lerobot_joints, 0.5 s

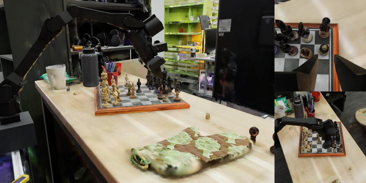R joints -20 130 119 -47 0 0, 531 -195 132, 49 -18 -85, -35 -94 0, 22. Camera -15 -892 324, 51 81 -28, 84 -54 -1
{"j1.pos": -20.0, "j2.pos": 129.8, "j3.pos": 118.5, "j4.pos": -47.2, "j5.pos": 0.5, "j6.pos": 0.4, "grip.pos": 26}

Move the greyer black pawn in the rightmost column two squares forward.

{"j1.pos": -20.0, "j2.pos": 133.0, "j3.pos": 119.1, "j4.pos": -44.3, "j5.pos": 0.6, "j6.pos": 0.5, "grip.pos": 26}
